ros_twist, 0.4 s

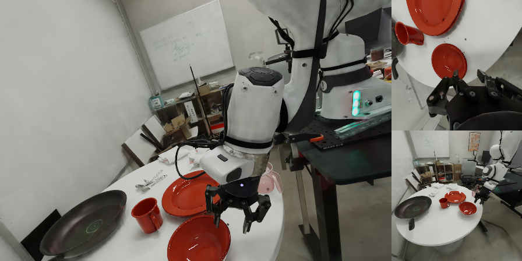R 440 331 100, 37 -4 -93, -92 10 -37, 57. Camera 381 672 455, 18 -94 -30, -95 -9 -31

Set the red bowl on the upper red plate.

twist: {linear: {x: 0.001, y: 0.001, z: -0.003}, angular: {x: 0.01, y: 0.00, z: 0.00}}
gripper: {position: 0.058}
